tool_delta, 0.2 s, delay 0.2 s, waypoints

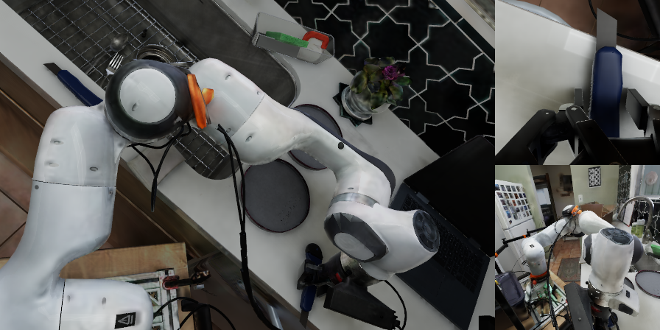R 501 842 65, -6 98 -20, -96 0 29, 48. Camera 856, 36 87 34, 92 -38 0

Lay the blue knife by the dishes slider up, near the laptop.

R518500497500500499501
